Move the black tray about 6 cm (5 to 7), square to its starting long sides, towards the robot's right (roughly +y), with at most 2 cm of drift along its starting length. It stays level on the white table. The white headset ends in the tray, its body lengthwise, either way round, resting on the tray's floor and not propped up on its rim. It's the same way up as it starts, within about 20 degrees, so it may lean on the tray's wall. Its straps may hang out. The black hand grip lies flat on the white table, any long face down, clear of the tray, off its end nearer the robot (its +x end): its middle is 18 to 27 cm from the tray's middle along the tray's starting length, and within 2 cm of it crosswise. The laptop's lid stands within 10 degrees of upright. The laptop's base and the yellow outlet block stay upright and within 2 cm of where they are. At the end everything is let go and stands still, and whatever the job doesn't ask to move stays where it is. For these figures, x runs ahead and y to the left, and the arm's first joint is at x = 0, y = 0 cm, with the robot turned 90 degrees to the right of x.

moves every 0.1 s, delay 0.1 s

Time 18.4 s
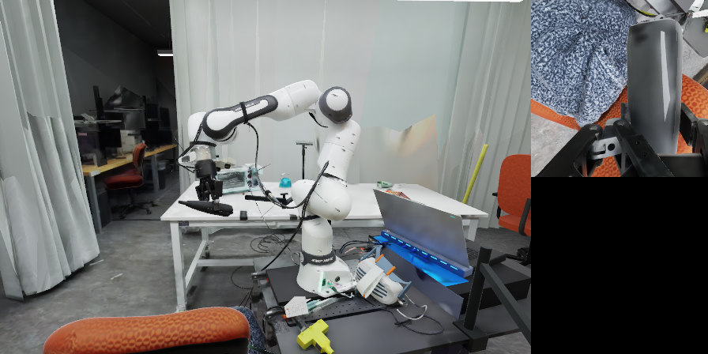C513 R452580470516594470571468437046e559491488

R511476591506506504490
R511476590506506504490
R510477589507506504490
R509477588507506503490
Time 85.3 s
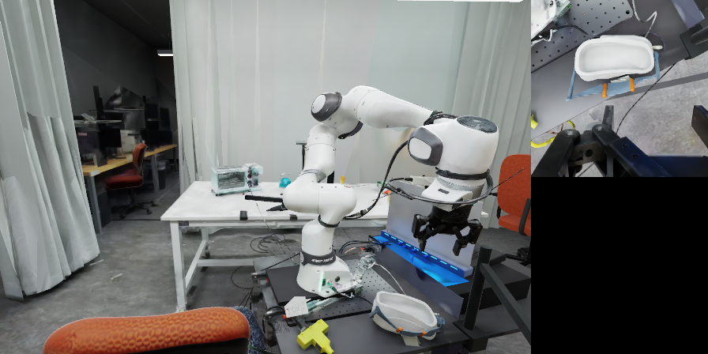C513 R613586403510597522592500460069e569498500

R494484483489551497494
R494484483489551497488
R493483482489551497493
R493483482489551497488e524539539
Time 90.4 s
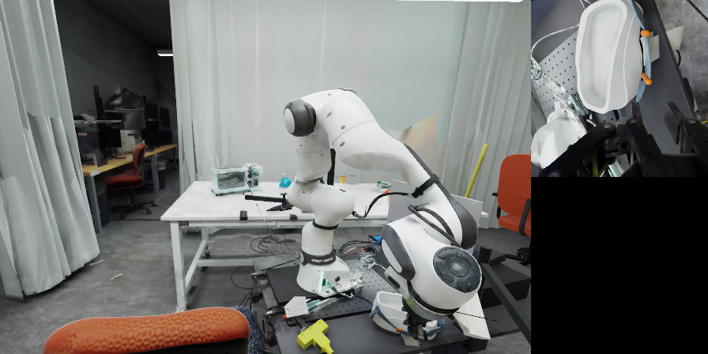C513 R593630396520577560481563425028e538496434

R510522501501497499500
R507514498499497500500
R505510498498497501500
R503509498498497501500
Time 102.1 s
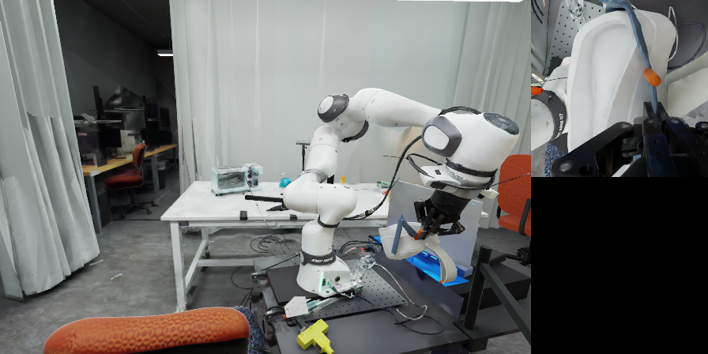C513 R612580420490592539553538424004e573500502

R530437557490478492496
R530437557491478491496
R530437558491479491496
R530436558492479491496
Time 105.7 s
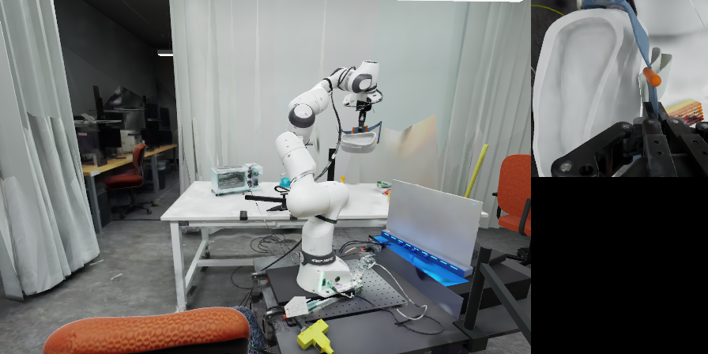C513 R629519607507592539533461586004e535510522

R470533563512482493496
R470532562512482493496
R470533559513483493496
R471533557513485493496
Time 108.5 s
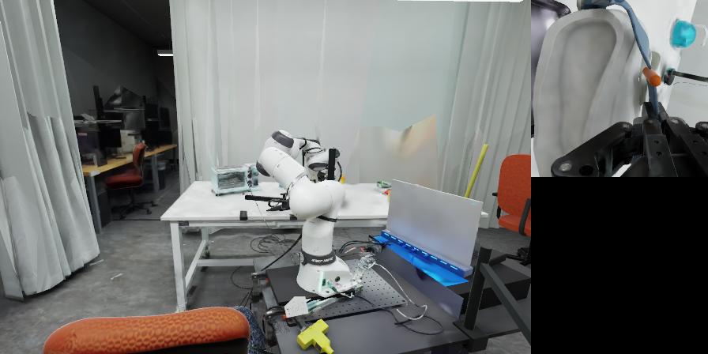C513 R587597668492560580482420558004e510538534

R500492499
R500496499
R499499498
R499500498
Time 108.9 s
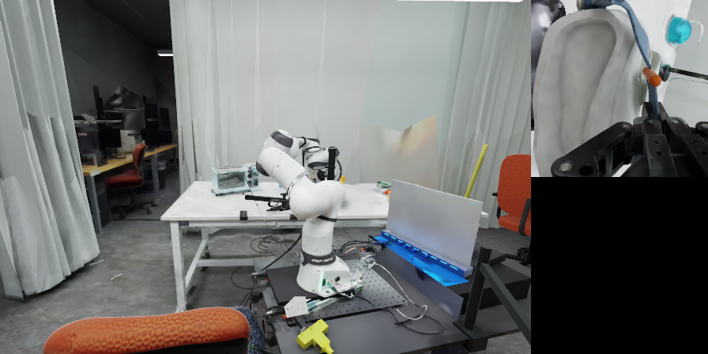C513 R587595668493559581482420557004e509537533

hold
hold
hold
hold
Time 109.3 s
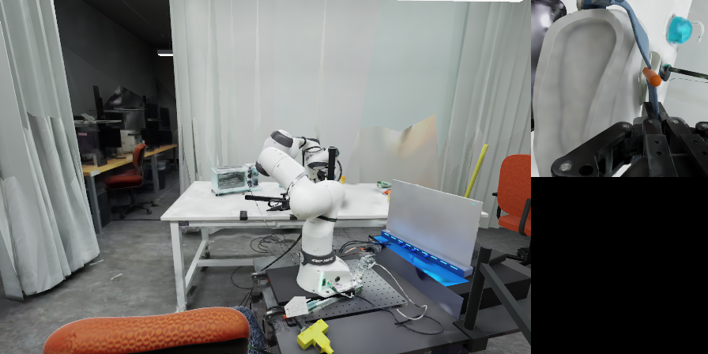C513 R587595668493559580482420557004e509537533

hold
hold
hold
hold
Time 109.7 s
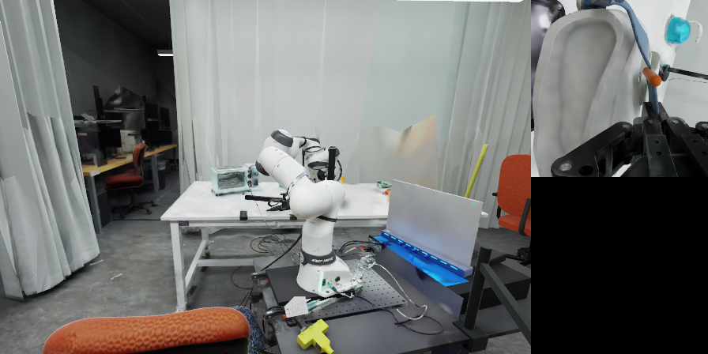C513 R587595667493559581482420557004e509537533

hold
R500505501
R500508501500499500496
R500517501501499500496
R501524501502498500496
R503533501
R505540502502498500496
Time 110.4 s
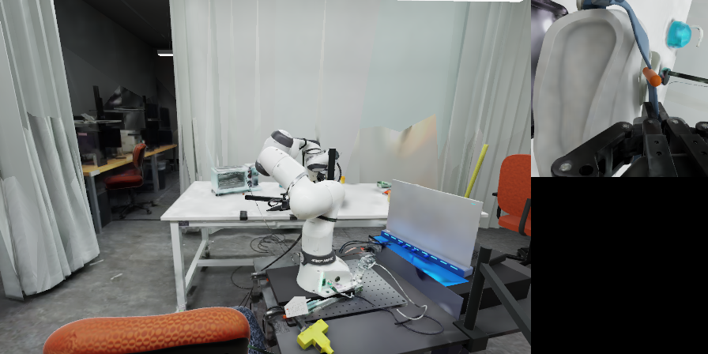C513 R585600667491557581482419555004e510538533

R507541502
R509540503502499499496
R509536503
R509533503
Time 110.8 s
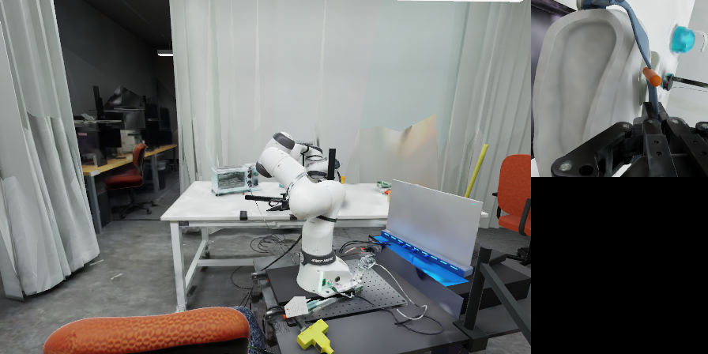C513 R585609667489555583482417553004e510540535

R509530503
R509529504
R510528504
R510528505
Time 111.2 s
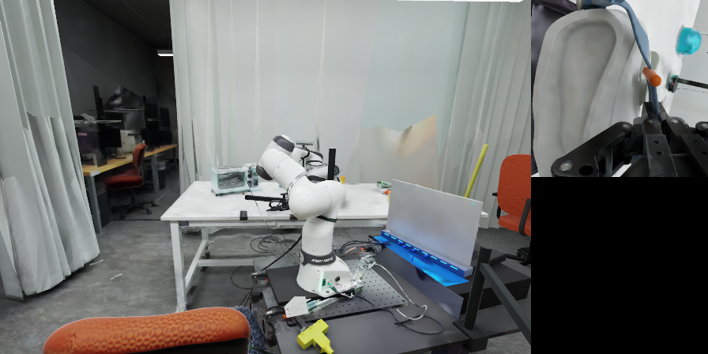C513 R584617666489555583481417552004e511543536

R511526505
R511525506
R511522506
R511523505
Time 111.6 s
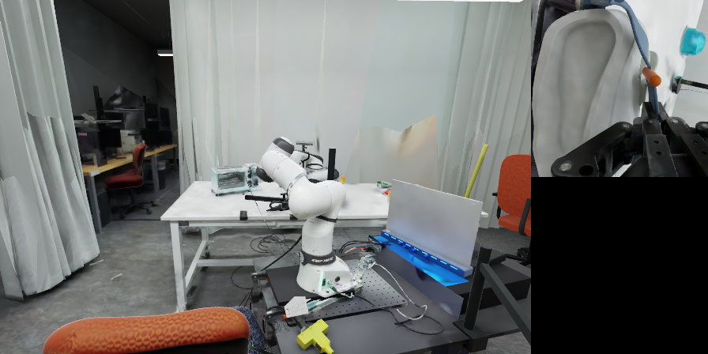C513 R584621667489554583481417552004e511545537

R511522504
R512522503
R512518503
R512513504
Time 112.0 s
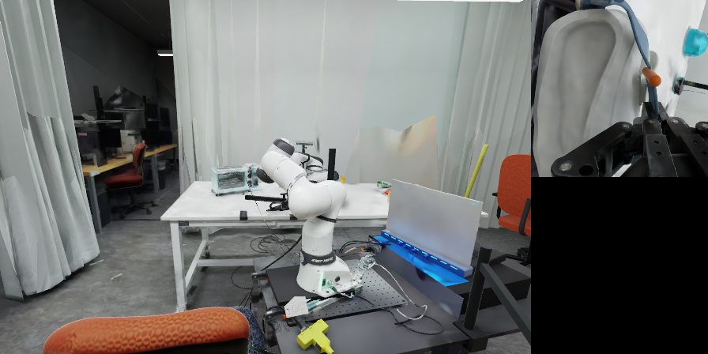C513 R584624667489554583481417552004e511547538

R511513504
R511514504
R511514504
R510513503
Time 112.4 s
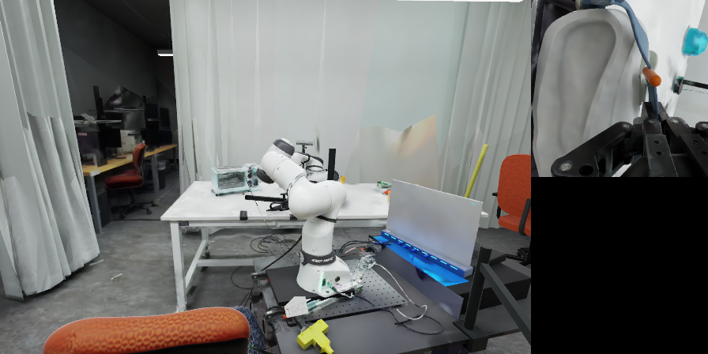C513 R585624667489554583481416552004e511547538

R508513501
R505512499
R502511498
R499508498
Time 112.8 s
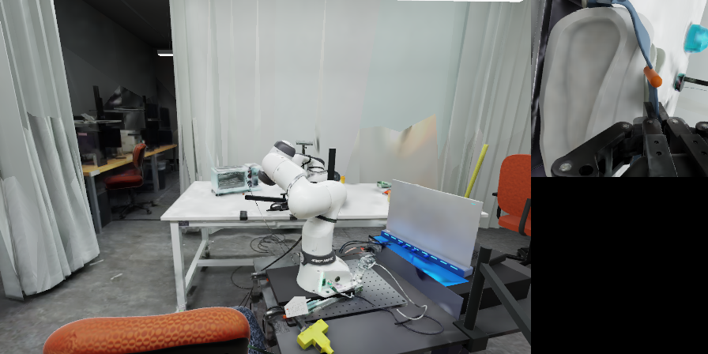C513 R587625668490554583480417552005e512549539

R498504499
R497502498
R497502498
R497502498
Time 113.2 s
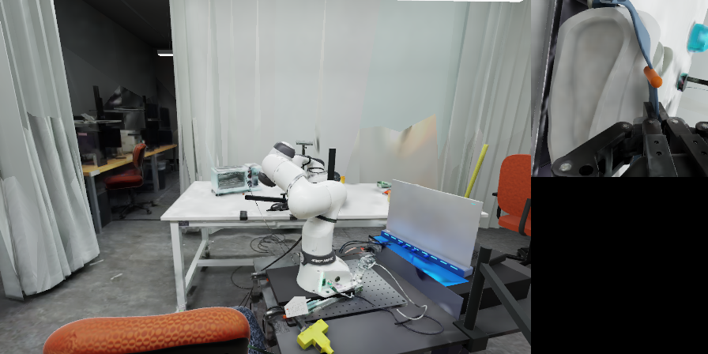C513 R588626668490555583480417552004e512551540

R497502498
R497502498
R497502498
R497502498
R497502498
R497502498
R498502498
R498502497
R499502497
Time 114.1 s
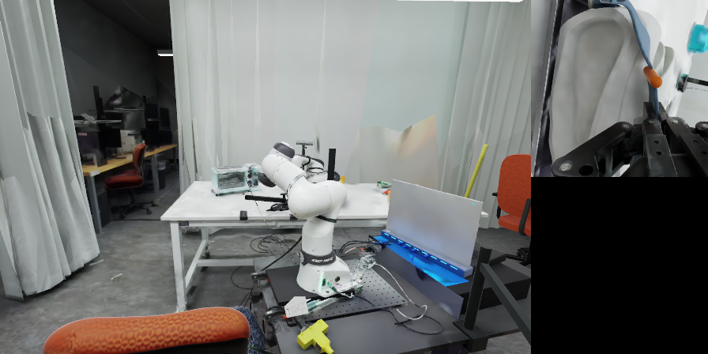C513 R587627668490555583480417552004e512551540

R500501497
R500501498
hold
hold
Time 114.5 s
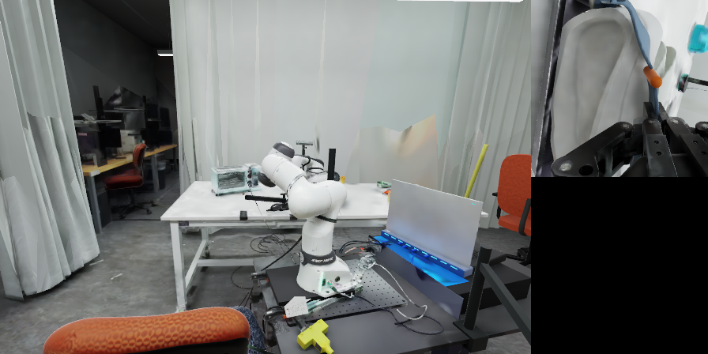C513 R587627668490555583481417553004e512551540

R500500498
R500499498
R500498497
R499497497
R499496496
R499494496
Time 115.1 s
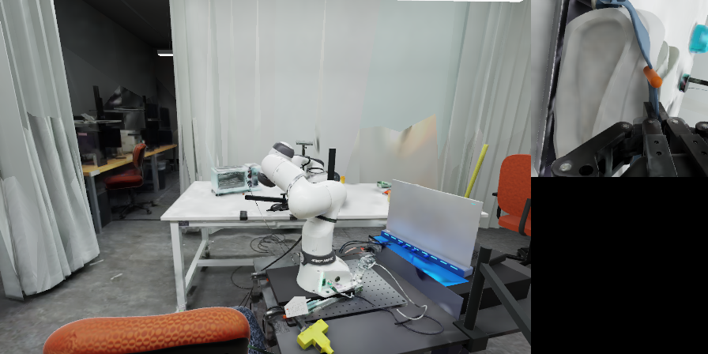C513 R587627667490555583481417553004e512551539

R499493497
R500492497
R500492498
R501492499
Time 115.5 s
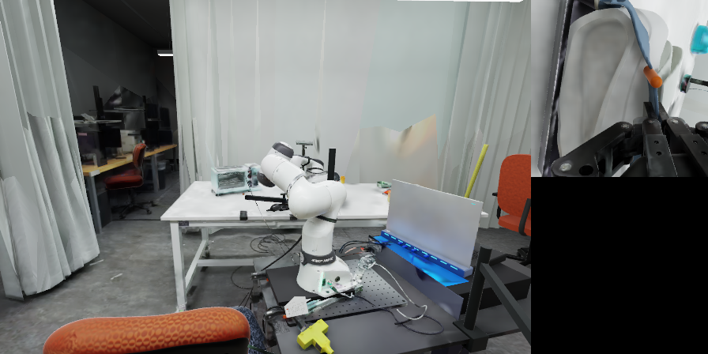C513 R587628667490556582481418553004e511551539

R501491499
R501491499
R502491499
R502491499
R502492500
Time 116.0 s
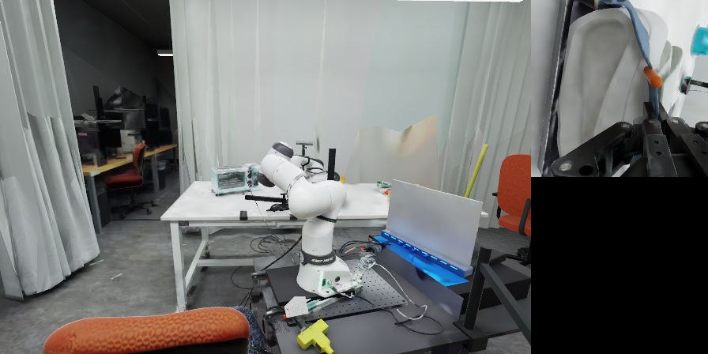C513 R586627666489556582480418554004e511551539

R502493500
R502495500
R502496500
R501497500
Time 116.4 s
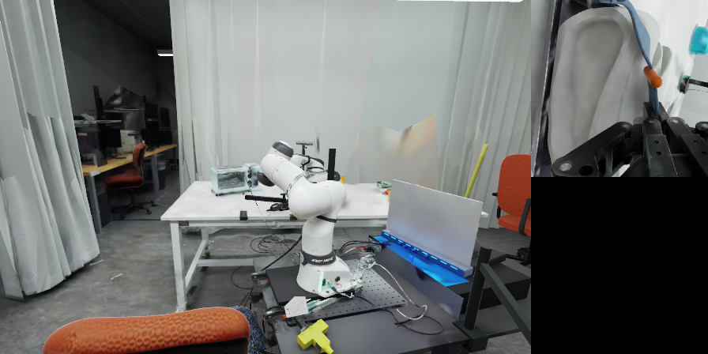C513 R587626666489556582480418553004e511550539

R501497501
R500498501
hold
hold
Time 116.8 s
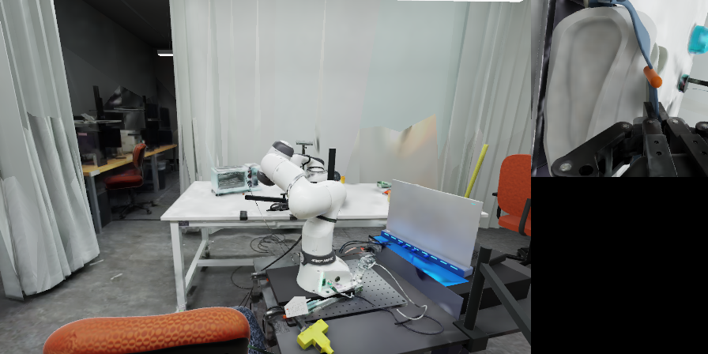C513 R587625666489556582481418553004e511549539

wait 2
R500501502
R500502502
R501502503
R501503504
R501503504
R501503504
R501503504500500499518
R501503504500500499518
R501503504500500500516
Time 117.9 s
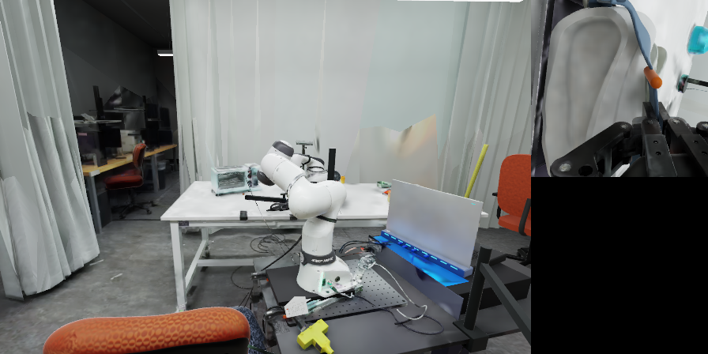C513 R587625666489555582480417553011e511549539

R501502503500500500507
R502502503
R502501502
hold
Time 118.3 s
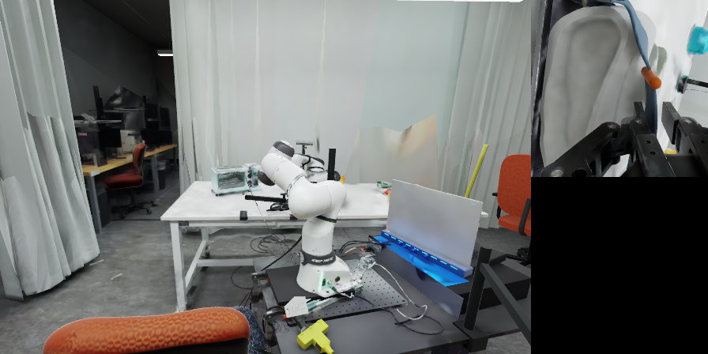C513 R587626667489555583480417553023e512549539

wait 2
R500502499
R500502499
R500500497
R501499495
R501494489
R502490482
R502483474
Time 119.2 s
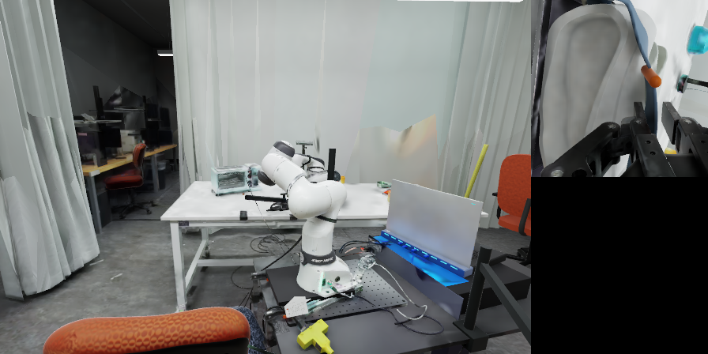C513 R588626667489555583480417553023e512549539

R500477469
R496467470
R493459473500499502500
R490452480497498505507
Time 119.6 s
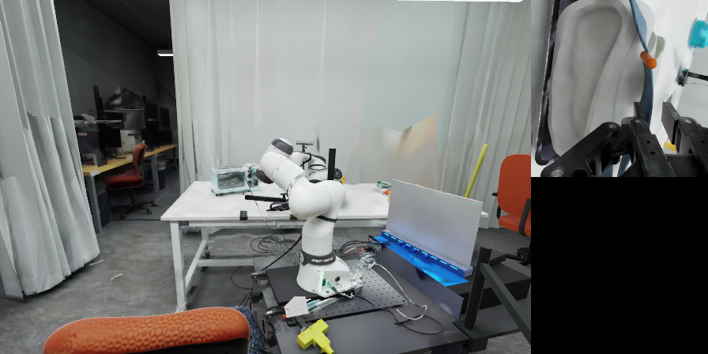C513 R590621662492556582479418554023e510546537

R487449486494498507507
R484450493489498511516
R482452498485498513511
R480454502482498514520
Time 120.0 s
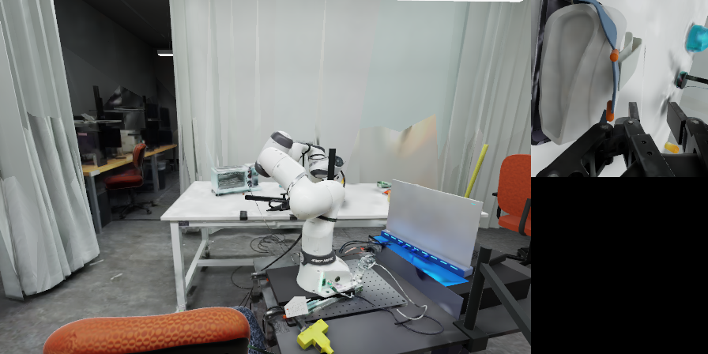C513 R589608659489563577480423560037e509538533

R480456506481499514512
R483461508481499514521
R485465508481499513512
R487472506483499512516
